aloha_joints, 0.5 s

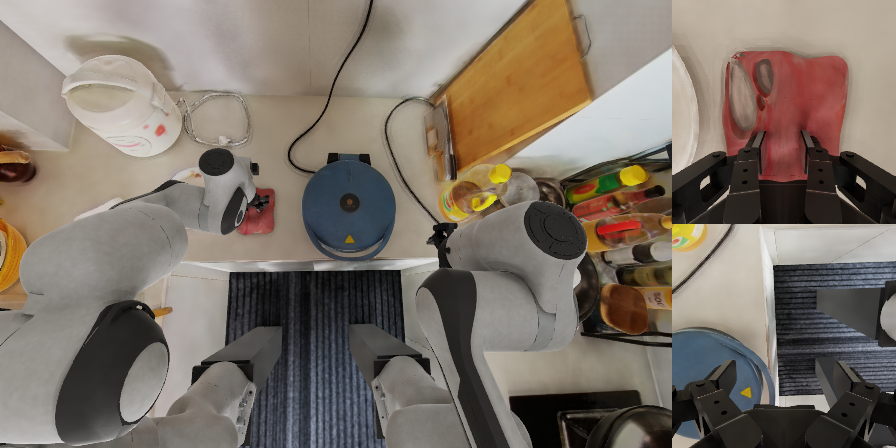R joints -1 -41 0 -154 1 112 46, 322 -261 307, -2 2 -100, -100 4 2, 85. L joints 2 23 -9 -131 7 153 -58, 525 197 44, 0 0 -100, 1 -100 0, 30. Camera 270 -8 921, 22 -7 -97, -2 -100 6
[0.042, 0.398, -0.150, -2.285, 0.130, 2.670, -1.011, 0.35, -0.017, -0.716, 0.000, -2.689, 0.019, 1.947, 0.801, 1.00]

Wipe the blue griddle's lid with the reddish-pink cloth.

[0.039, 0.403, -0.148, -2.286, 0.132, 2.677, -1.013, 0.00, -0.017, -0.716, 0.000, -2.689, 0.019, 1.947, 0.801, 1.00]
